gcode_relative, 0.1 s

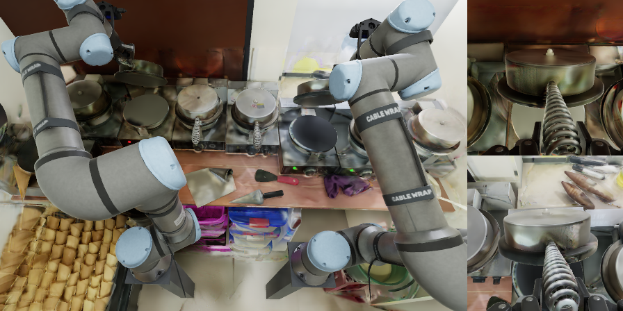R 459 -353 495, 44 1 -90, 0 -100 -1, 36. L 587 404 464, 44 0 -90, 0 -100 0, 37. Camera -200 3 1018, 57 0 -82, 2 -100 2

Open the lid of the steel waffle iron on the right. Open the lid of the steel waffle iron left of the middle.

T1 G91 G1 X5.1 Y0.0 Z2.9 A0.0 B0.0 C0.0 S25.1
T2 G91 G1 X5.3 Y0.1 Z2.4 A0.0 B0.0 C0.0 S25.9
